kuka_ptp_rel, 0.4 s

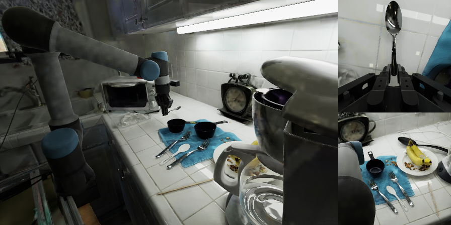R joints -191 -88 114 -116 -90 -18, 484 46 59, 0 0 -100, 13 -99 0, 12. Camera 68 -681 402, 48 79 -39, 83 -55 -8

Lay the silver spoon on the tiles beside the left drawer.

PTP_REL {A1 0.00, A2 1.71, A3 2.14, A4 -3.86, A5 0.00, A6 0.00}
GRIP(2.0)
